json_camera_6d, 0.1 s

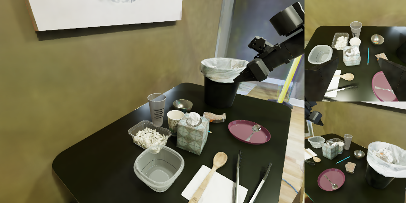R 307 -88 564, -57 39 72, 62 -37 69, 81. Camera 545, -3 -89 -46
{"arm": {"position": [0.307, -0.088, 0.564], "rotation": [-0.542, -0.840, 0.034, 0.621, -0.373, 0.690], "gripper": 0.081}}

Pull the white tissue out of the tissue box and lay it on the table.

{"arm": {"position": [0.287, -0.063, 0.601], "rotation": [-0.646, -0.763, 0.033, 0.528, -0.414, 0.741], "gripper": 0.072}}
